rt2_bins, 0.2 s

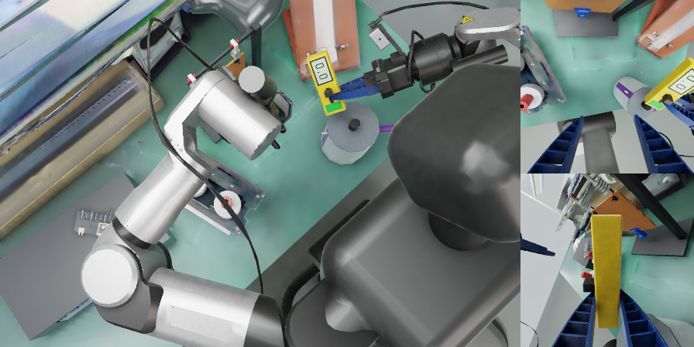R 283 -147 227, 46 83 -33, 36 -51 -78, 26. L 312 17 307, 4 -31 -95, 2 -95 31, 63. Camera 124 212 1202, 14 -13 -98, -67 -74 0

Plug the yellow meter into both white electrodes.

0 134 164 128 123 117 157 255 128 128 127 128 128 128 97
